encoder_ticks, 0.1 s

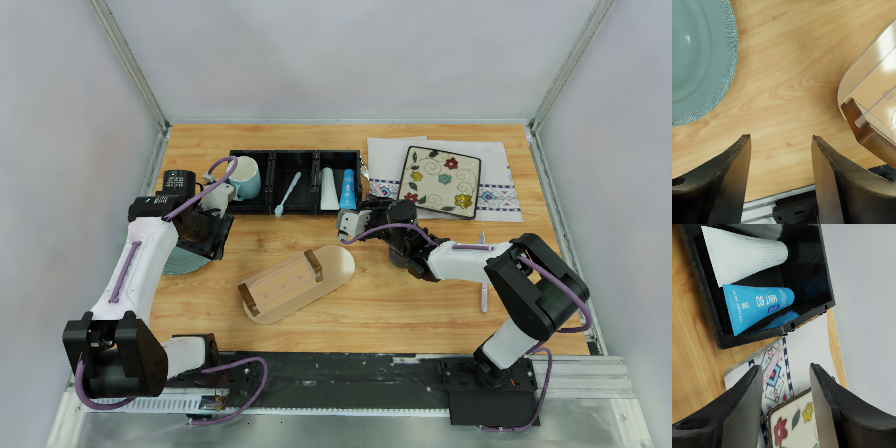R joints 39 94 39 36 0 -60, 370 -47 124, 73 60 -34, 54 -20 82, 31. L joints 2 70 58 -58 8 22, 235 303 143, 34 -13 -93, -37 -93 0, 43. Camera -167 10 952, 50 2 -86, 1 -100 -1
2487,3113,2486,2455,2044,1363,31,2073,2840,2708,1392,2141,2301,43

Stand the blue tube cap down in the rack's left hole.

2487,3184,2474,2571,1986,1276,31,2116,2861,2713,1406,2130,2304,42
